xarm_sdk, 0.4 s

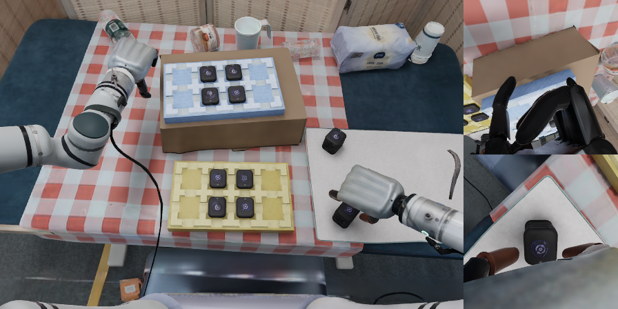R 263 -262 69, 0 0 -100, 69 73 0, 47, tips -5 88 130, -13 126 157, -17 76 90, -33 82 79, -47 83 64. L 555 203 141, 21 -41 -89, 96 -9 27, 74, tips 30 82 134, 44 144 144, 33 86 79, 49 84 69, 60 88 52. Camera 13 15 723, 50 -2 -87, 0 -100 2
right.set_servo_cartesian([263.0, -261.6, 69.3, -180.0, -0.2, 136.7])
right.set_gripper_position(394)
right.move_thumb(-5.4, 87.6, 130.2)
right.move_index(-13.4, 126.2, 156.8)
right.move_middle(-17.4, 75.9, 90.0)
right.move_ring(-32.5, 82.1, 78.9)
right.move_little(-47.2, 83.1, 64.4)
left.set_servo_cartesian([555.3, 202.9, 141.3, 163.2, 21.9, 78.2])
left.set_gripper_position(642)
left.move_thumb(30.1, 82.0, 134.2)
left.move_index(44.4, 144.2, 143.5)
left.move_middle(32.8, 85.7, 78.9)
left.move_ring(49.4, 84.4, 69.2)
left.move_little(59.6, 88.3, 52.1)

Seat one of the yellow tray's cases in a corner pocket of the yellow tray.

right.set_servo_cartesian([262.5, -260.8, 56.8, -179.9, -0.1, 137.1])
right.set_gripper_position(444)
right.move_thumb(-5.4, 87.9, 129.9)
right.move_index(-13.5, 125.8, 156.7)
left.set_servo_cartesian([555.6, 202.7, 141.5, 163.1, 21.9, 78.2])
left.set_gripper_position(639)
left.move_thumb(30.1, 81.7, 134.5)
left.move_index(44.3, 144.7, 143.5)
